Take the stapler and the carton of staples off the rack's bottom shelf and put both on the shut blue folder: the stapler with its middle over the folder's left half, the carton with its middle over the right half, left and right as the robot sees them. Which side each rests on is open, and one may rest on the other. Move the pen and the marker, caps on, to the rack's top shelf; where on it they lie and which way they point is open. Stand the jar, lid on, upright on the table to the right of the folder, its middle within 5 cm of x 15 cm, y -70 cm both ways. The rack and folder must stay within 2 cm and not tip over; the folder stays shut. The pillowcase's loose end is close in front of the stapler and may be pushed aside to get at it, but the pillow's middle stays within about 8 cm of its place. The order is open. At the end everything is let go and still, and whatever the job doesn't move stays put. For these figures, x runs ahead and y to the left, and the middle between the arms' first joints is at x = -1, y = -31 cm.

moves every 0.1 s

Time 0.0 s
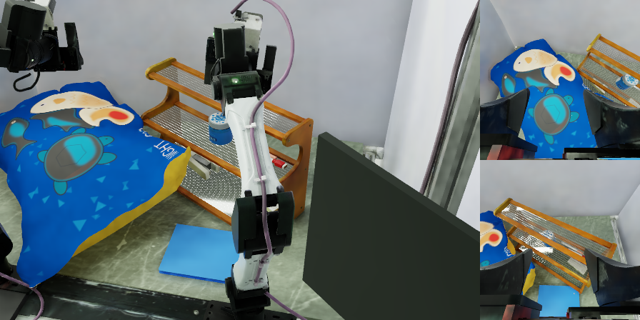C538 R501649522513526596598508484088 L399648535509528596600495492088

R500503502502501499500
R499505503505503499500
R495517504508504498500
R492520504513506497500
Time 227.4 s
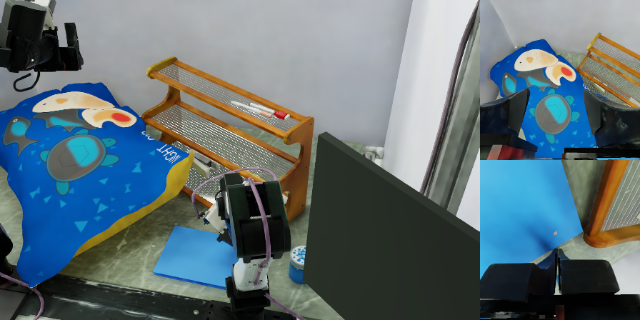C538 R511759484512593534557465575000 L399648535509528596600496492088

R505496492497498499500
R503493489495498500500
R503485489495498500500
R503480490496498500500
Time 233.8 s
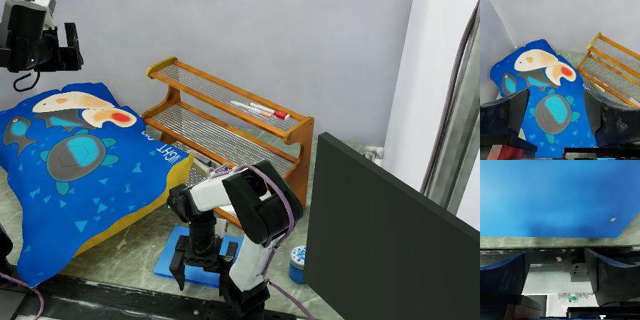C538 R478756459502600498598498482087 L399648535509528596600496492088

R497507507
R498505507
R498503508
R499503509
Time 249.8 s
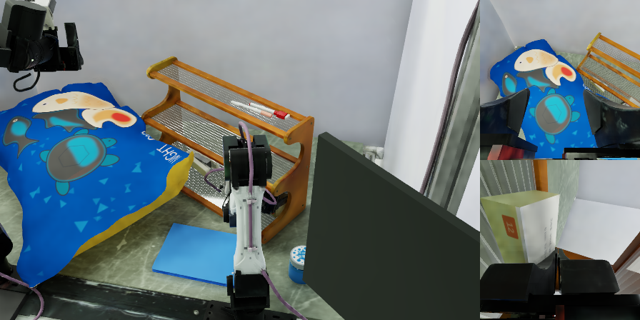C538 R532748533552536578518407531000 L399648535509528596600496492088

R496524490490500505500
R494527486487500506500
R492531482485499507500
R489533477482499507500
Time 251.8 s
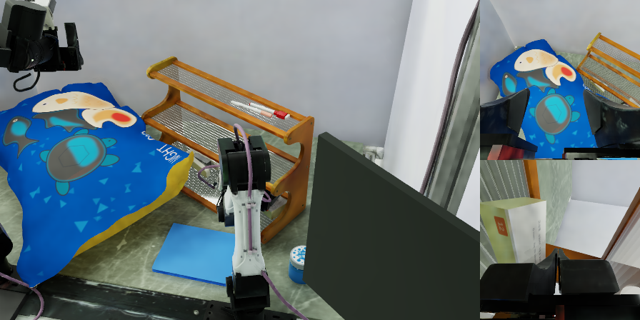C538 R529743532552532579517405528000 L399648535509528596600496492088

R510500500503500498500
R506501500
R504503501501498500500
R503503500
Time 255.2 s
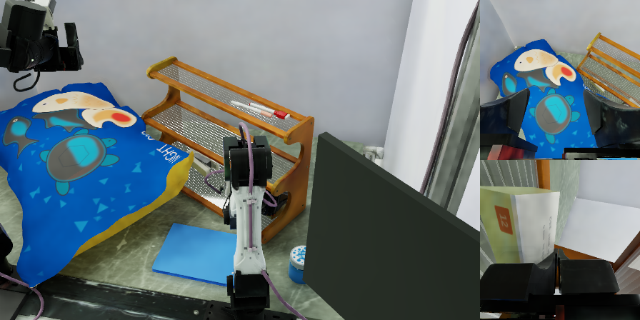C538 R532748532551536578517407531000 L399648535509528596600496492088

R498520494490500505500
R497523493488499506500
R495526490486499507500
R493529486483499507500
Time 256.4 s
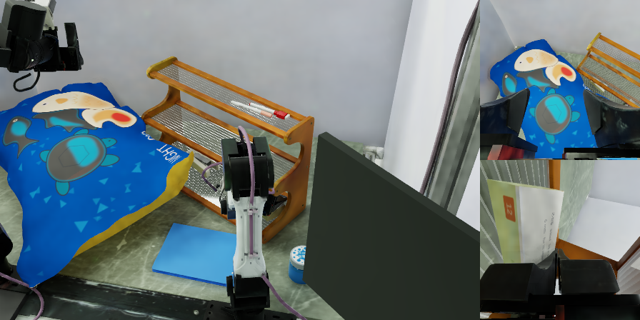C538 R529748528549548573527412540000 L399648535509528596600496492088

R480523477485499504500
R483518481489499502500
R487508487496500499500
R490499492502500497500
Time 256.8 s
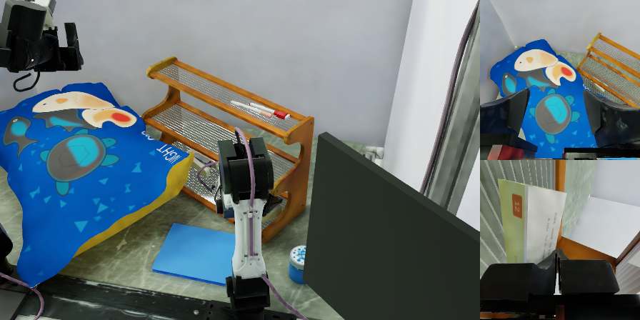C538 R526748526549549572526413541000 L399648535509528596600496492088

R493493493505500495500
R495488496508499494500
R498484499510500493500
R500479503512501492500
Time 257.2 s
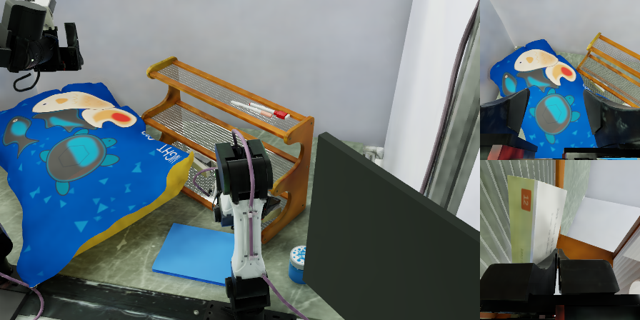C538 R525747525550543575522410537000 L399648535509528596600496492088

R504480508513501492500
R507483510512501493500
R510490509509500495500
R511494509507499496500
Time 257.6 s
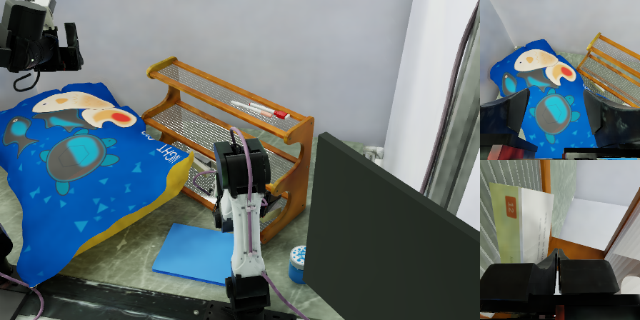C538 R526744527551534579516406529000 L399648535509528596600496492088

R510495508505499498500
R507498508503498499500
R504499507501498500500
R504500507
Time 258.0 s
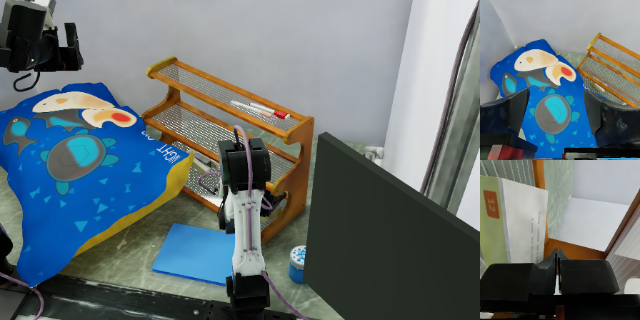C538 R529744528551532580515405528000 L399648535509528596600496492088

R506502504500500501500
R506502503500501501500
R505500503
R502499504
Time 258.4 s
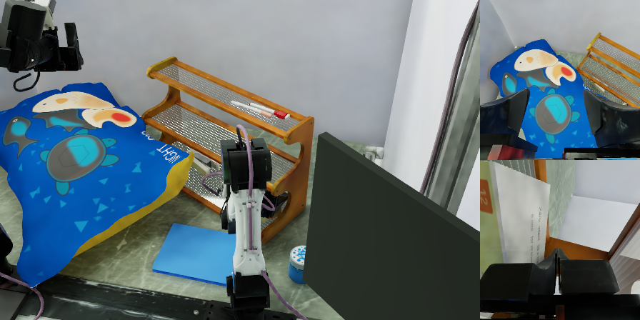C538 R531745528552533579516406529000 L399648535509528596600496492088

R500499504
R499499504
R499498504
R499498504
R499498504
R499498504
R500497504
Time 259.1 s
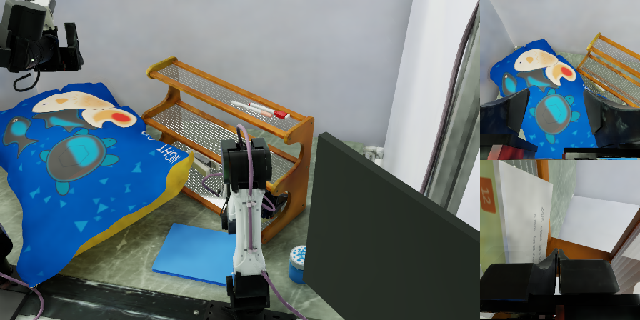C538 R531746528552533579516406529000 L399648535509528596600496492088

R500496504
R500496504
R500498502
hold
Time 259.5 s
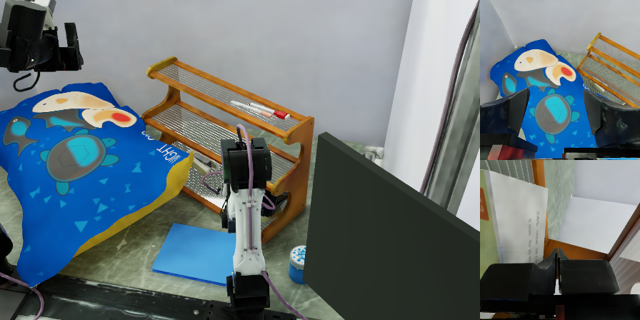C538 R531745529552532579516405528000 L399648535509528596600496492088

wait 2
R500502499498501501500
R500505498497501502500
R499510496494500503500
R499514494492500504500
R498515494491500505500
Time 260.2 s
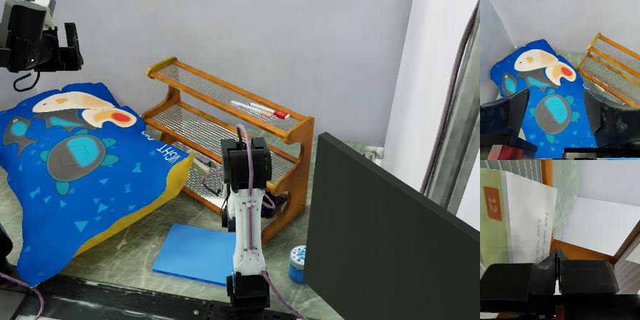C538 R531748529551536578518407532000 L399648535509528596600496492088

R498513495491499505500
R498514493489499505500
R498515492489499505500
R498517491488499506500
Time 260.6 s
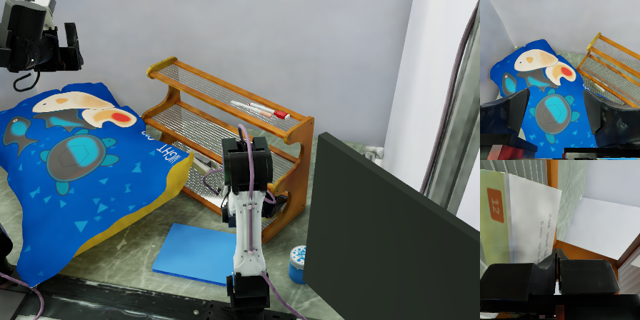C538 R531749529550542576522409536000 L399648535509528596600496492088

R498519490487500506500
R496521488486499506500
R494522485485499505500
R491524482485498505500
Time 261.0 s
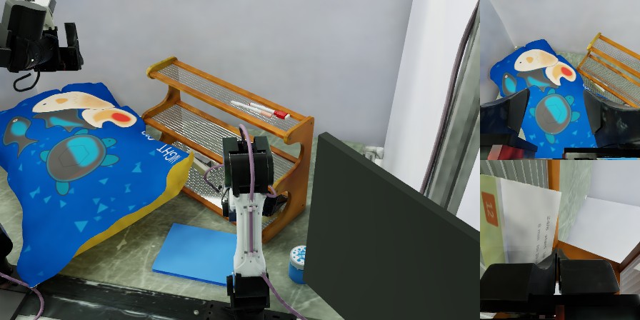C538 R531749529549546574525411538000 L399648535509528596600496492088

R487525479484497506500
R484526477483497506500
R483527475482497506500
R480526474482497505500
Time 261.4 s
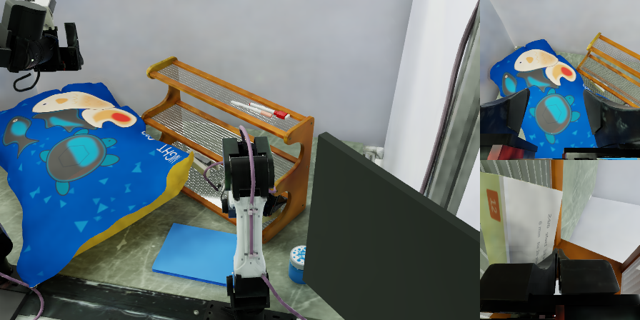C538 R529749528548550572529414541000 L399648535509528596600496492088

R478526473482497504500
R477525473483497504500
R477525472483497504500
R481521474486498502500
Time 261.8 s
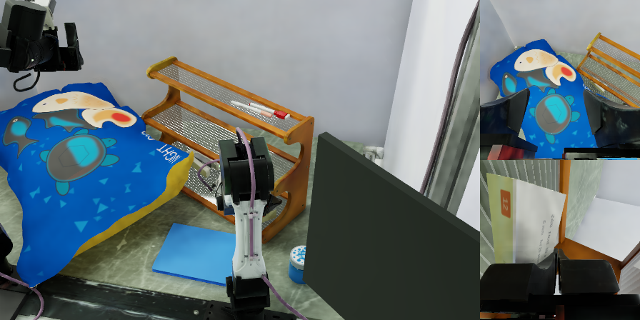C538 R525749526547554570531416544000 L399648535509528596600496492088

R483517476488498500500
R487508482495499498500
R491499487501500496500
R494492490505500494500
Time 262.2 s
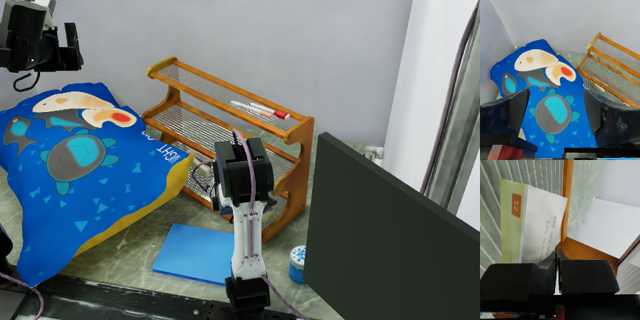C538 R522748525547553571530415543000 L399648535509528596600496492088

R498487491508500492500
R502482493510501490500
R505477495512501489500
R508478498514501489500
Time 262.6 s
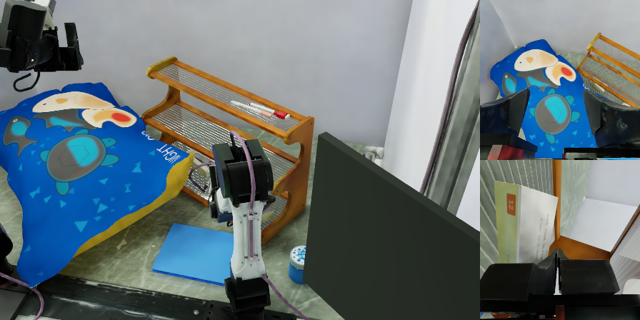C538 R521745525549543576525410535000 L399648535509528596600496492088

R511481499514501489500
R514490500511500490500
R516498499507500491500
R514499497504500493500
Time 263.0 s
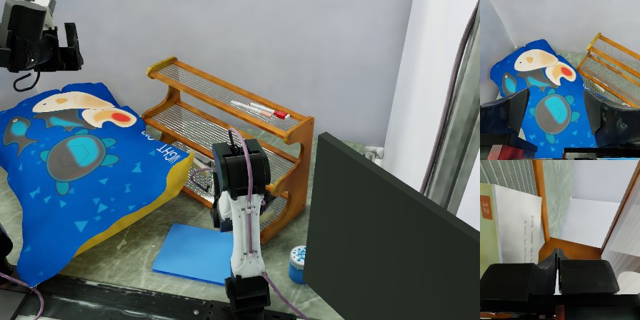C538 R524743527552531580519405525000 L399648535509528596600496492088

R511501496501499496500
R506503496499497497500
R506508495496497498500
R505510494495498498500
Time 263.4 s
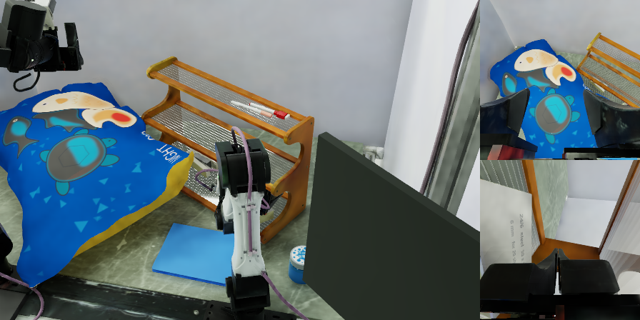C538 R527742528551528581517404523000 L399648535509528596600496492088

R505512492494499499500
R506512490494500499500
R507512489494501499500
R506512489494501498500
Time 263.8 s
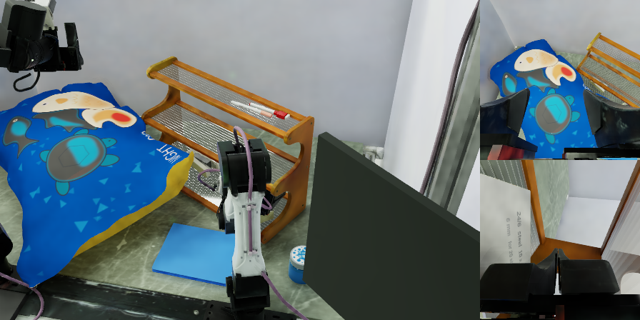C538 R528742528552529580518404523000 L399648535509528596600496492088

R503512489494500498500
R501512490494500498500
R501511490494500498500
R501510490494500498500
R501510490495500498500
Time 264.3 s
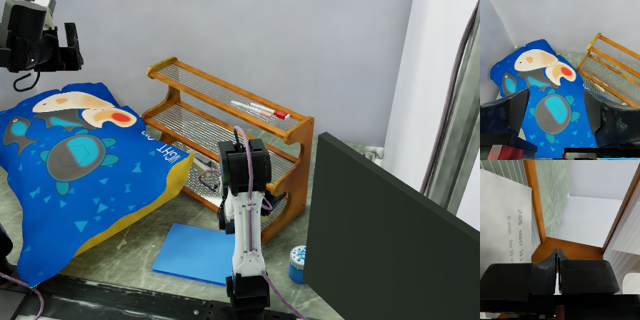C538 R529743528552530580518405524000 L399648535509528596600496492088

R501510491495500499500
R501507493496500499500
R500503497
hold
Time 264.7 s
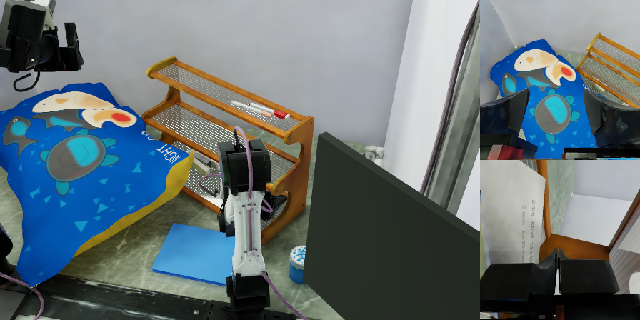C538 R529745526552532579517405527000 L399648535509528596600496492088

hold
hold
hold
hold
R500502499498500501500
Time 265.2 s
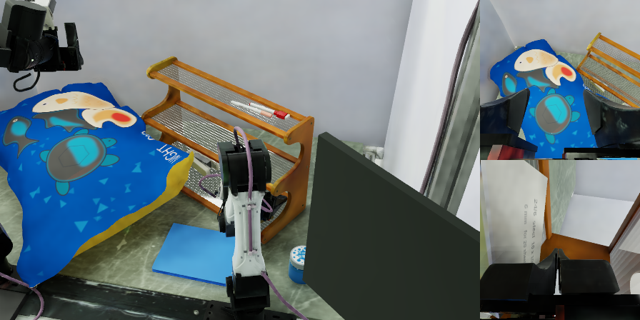C538 R529745525552533579517406528000 L399648535509528596600496492088

R500505498496500501500
R499510497493500503500
R498511497492499506500
R497510498492499507500
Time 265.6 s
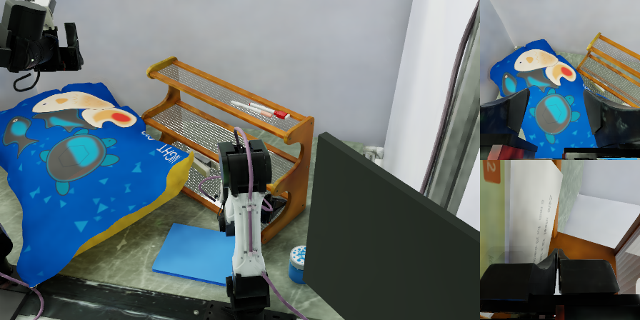C538 R529748524551539577517408535000 L399648535509528596600496492088

R498512498490500508500
R499513498490501508500
R500514497489501508500
R499515496488500509500
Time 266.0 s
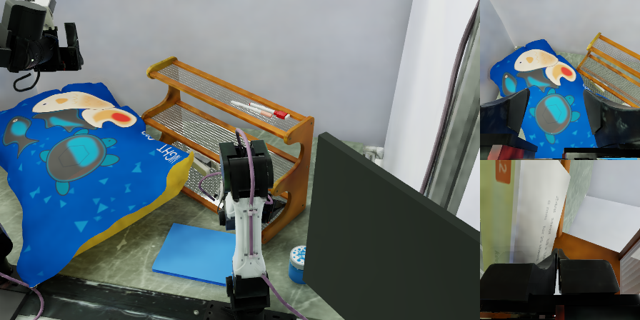C538 R528749523550546574521411541000 L399648535509528596600496492088

R499517495487500509500
R497518494487499509500
R494519493488499508500
R490519492489499508500
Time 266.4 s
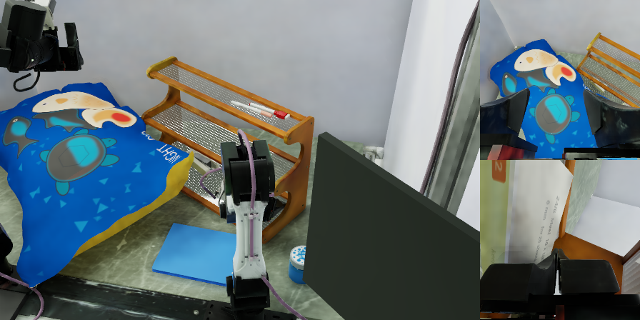C538 R528750523548551571525414545000 L399648535509528596600496492088

R486520491489498508500
R483520489489498508500
R481521487488497508500
R477521486487497508500
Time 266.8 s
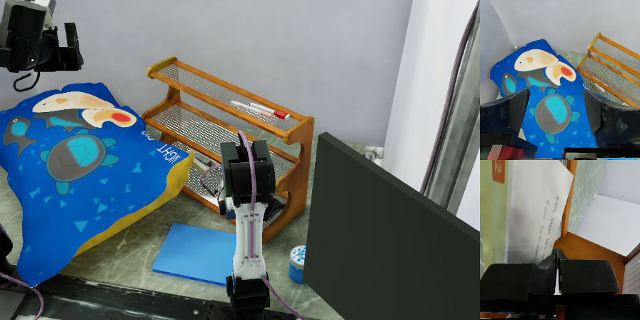C538 R527750522548554569528416546000 L399648535509528596600496492088

R475520486487497507500
R474519487487497507500
R474519487488497507500
R478513490492498505500
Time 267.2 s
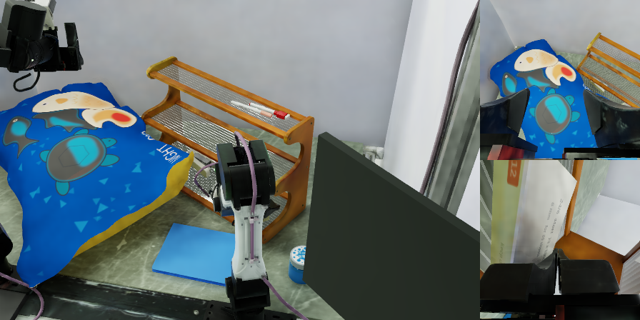C538 R524749521549556567529418549000 L399648535509528596600496492088

R482508492496498504500
R485499497502498501500
R488491502508498499500
R491485503511499497500
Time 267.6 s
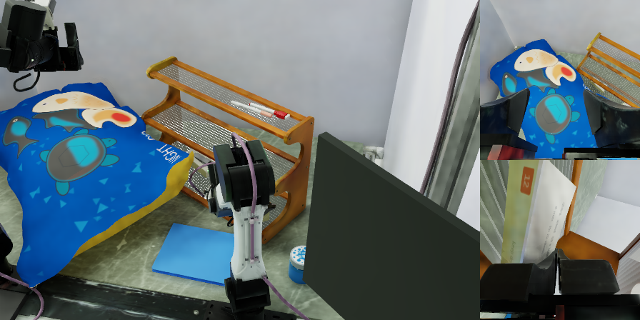C538 R521748521549554568527416547000 L399648535509528596600496492088

R495480504513499495500
R495477501514499494500
R495475499515499494500
R490477491514498495500
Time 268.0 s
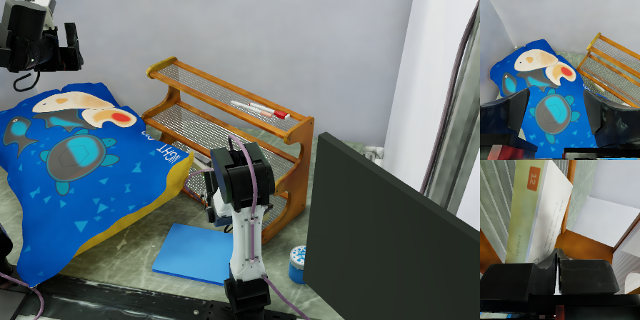C538 R519747519549547573521412542000 L399648535509528596600496492088

R487479487513497497500
R488482489511498498500
R490485490509499499500
R492487492508500499500
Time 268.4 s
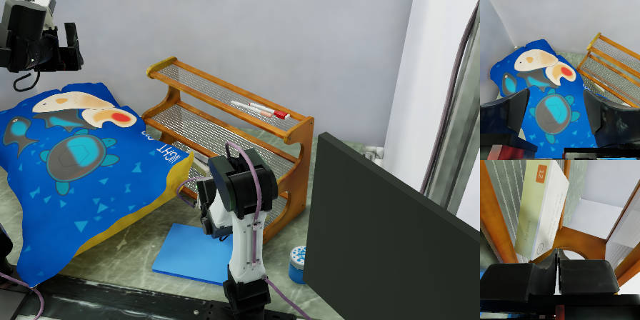C538 R515744515547541578517409538000 L399648535509528596600496492088

R493490490507499500500
R494490491507500500500
R495490493506500501500
R494491496506500501500
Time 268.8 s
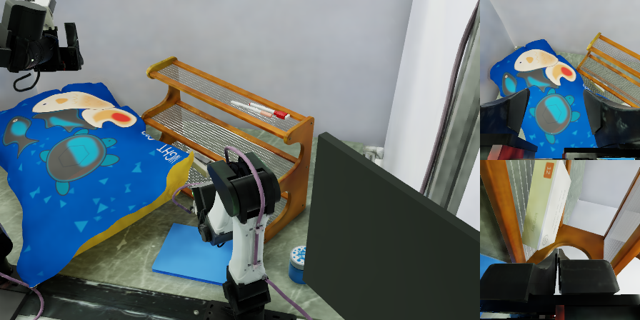C538 R513744512546539580514408537000 L399648535509528596600496492088

R494494496505499502500
R494497495504499502500
R495497496503499503500
R496494499504500503500
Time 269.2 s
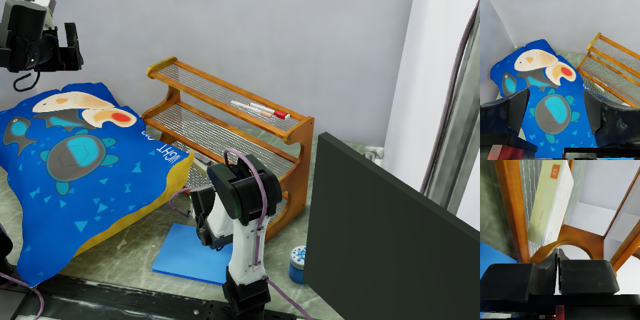C538 R512744510544539581513408537000 L399648535509528596600496492088

R497494500505501503500
R498496500503501502500
R498497500503501502500
R499497500503502502500
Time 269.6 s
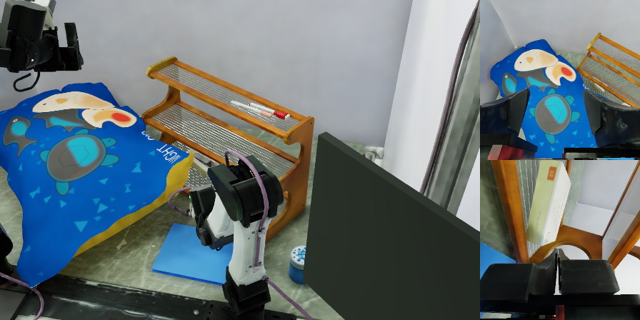C538 R511744510543539582513408537000 L399648535509528596600496492088

R499497500503502502500
R500497500503502502500
R500497500
R500497501
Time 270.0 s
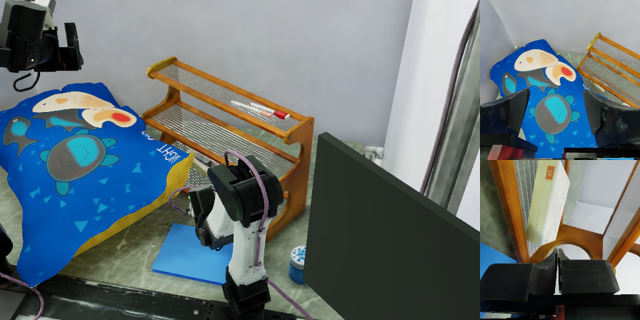C538 R511743510544538582515408535000 L399648535509528596600496492088

R500498501
R499498501
R499498501
R499498501
R499498501
R499499501
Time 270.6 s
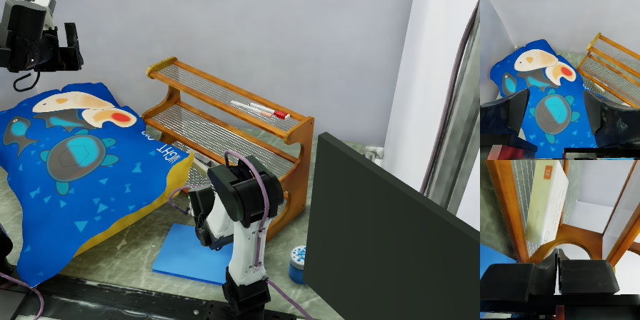C538 R511743510544537582516407534000 L399648535509528596600496492088

R500499501
hold
hold
R499501501499497500500
R498503500499495501500
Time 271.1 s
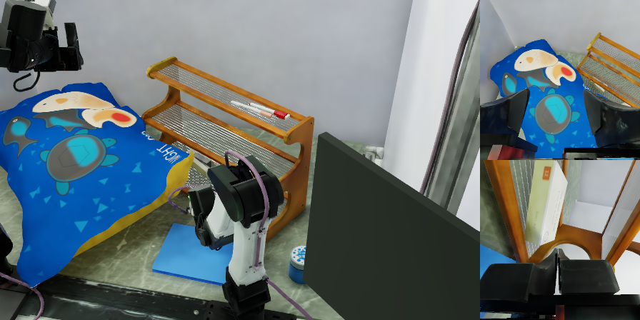C538 R511743510544537582516407533000 L399648535509528596600496492088

R497507498498491502500
R497512496497488502500
R497516497497488502500
R498516499498489502500
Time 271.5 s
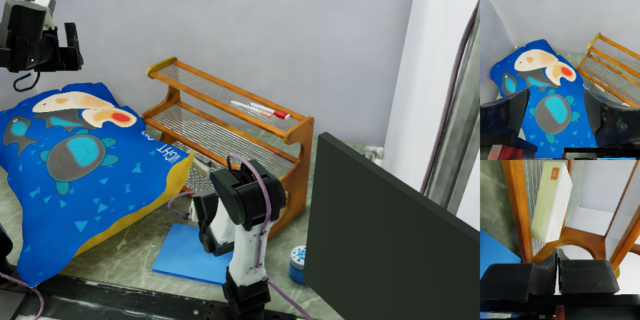C538 R511745509537538585516408535000 L399648535509528596600496492088

R498516502498491501500
R498517502497493500500
R498516502497495499500
R499513501497496499500
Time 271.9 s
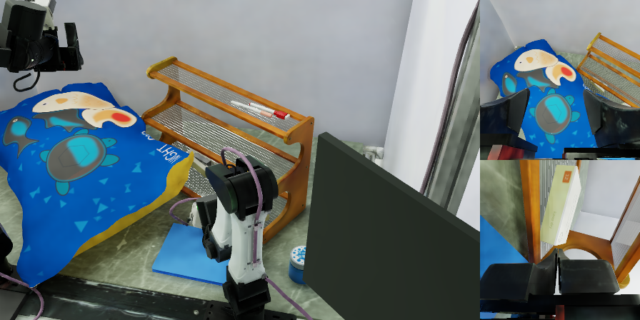C538 R511749509533539586514408537000 L399648535509528596600496492088

R497510502497495499500
R495507503497494499500
R491506506497492499500
R488506509497491499500
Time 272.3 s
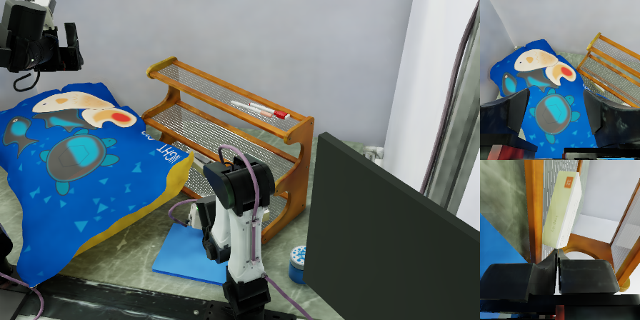C538 R510749510531539587513408537000 L399648535509528596600496492088

R485506512497491499500
R482505515498491500500
R477504519499490501500
R475501522500489501500
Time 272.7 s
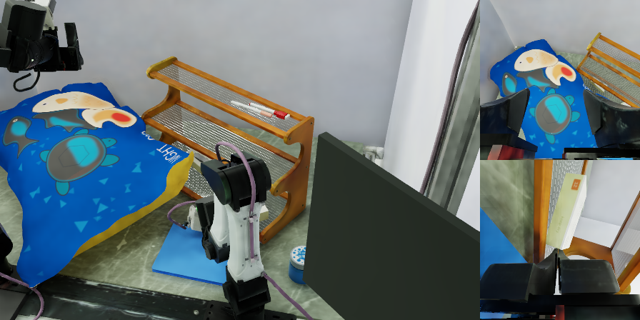C538 R508751511530541586511409539000 L399648535509528596600496492088

R471499524501488501500
R471498524502488501500
R472498523502489502500
R474498521501490502500
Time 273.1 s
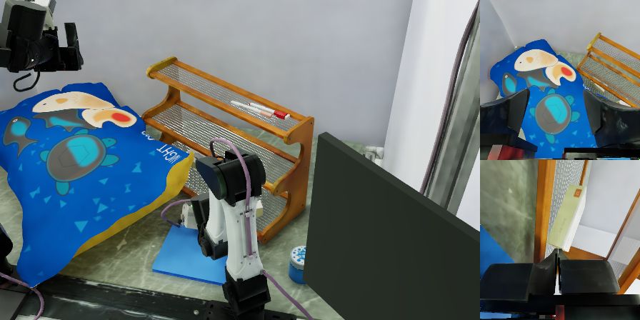C538 R503751516525540588509408539000 L399648535509528596600496492088

R479498517501491502500
R483499512501493503500
R487501508500495503500
R490502504500498505514
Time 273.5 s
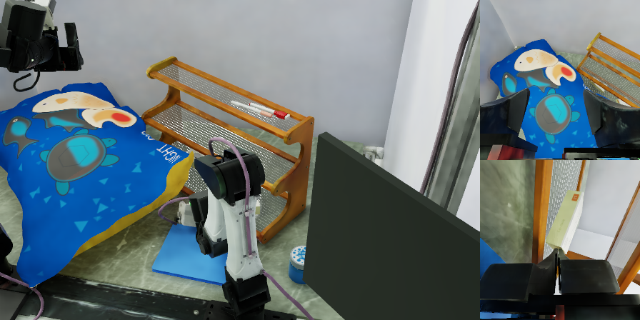C538 R501750517522539589509408538000 L399648535509528596600496492088

R491502501500500507506
R494502498500501508506
R497501496500503508500
R500500494500504508500
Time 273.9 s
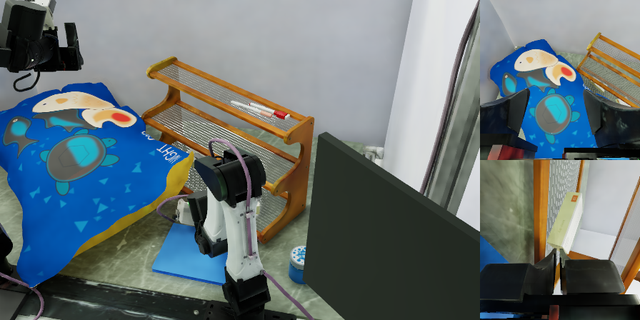C538 R500750517520539590516408537004 L399648535509528596600496492088

R501502493499504506500
R502505494498503504500
R502507495497502501500
R502507496497501500500
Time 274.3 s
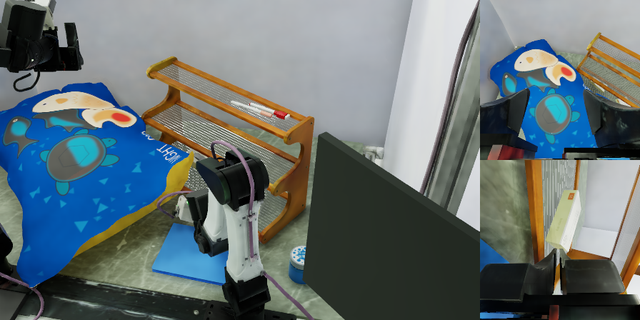C538 R500749516521539590521409535004 L399648535509528596600496492088

R501506496497500499500
R501506497497500499500
R501506497497500499500
R501504498
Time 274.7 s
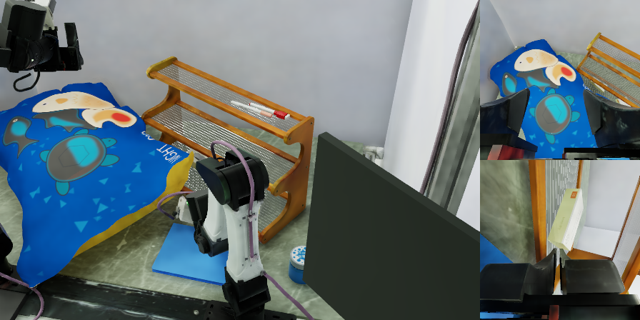C538 R500750516522540589521409536004 L399648535509528596600496492088

R500503499
hold
hold
R501496496503504507508
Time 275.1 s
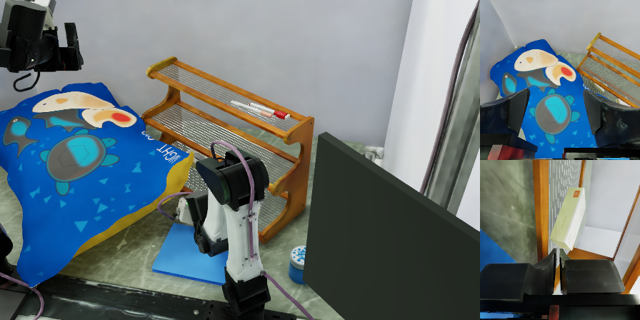C538 R500751515522541588521410537004 L399648535509528596600496492088

R503493491506509514508
R502490491509512520515
R501488493510513523510
R501492494510513524516
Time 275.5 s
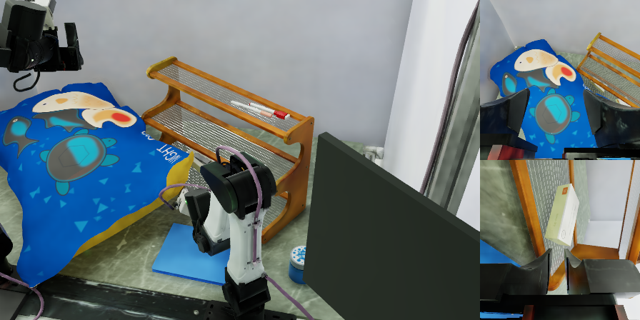C538 R499747514523538590540412527021 L399648535509528596600496492088

R501495494509513524510
R501495495509513524516
R501495495509513524510
R501494497510513524518
